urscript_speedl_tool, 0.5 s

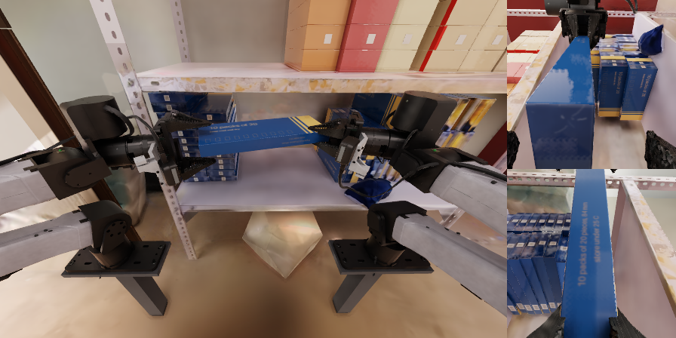R 129 163 377, -96 -1 30, 0 -100 -2, 20. L -97 172 344, 98 0 20, 0 100 1, 86. Camera 426, 0 57 82, 100 0 0

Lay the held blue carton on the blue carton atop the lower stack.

speedl(in_tool([-0.001, 0.000, 0.000, 0.00, 0.00, 0.01]), a=5) # right
rq_move(255) # right
speedl(in_tool([0.000, 0.000, 0.000, 0.00, 0.00, 0.00]), a=5) # left
rq_move(22) # left
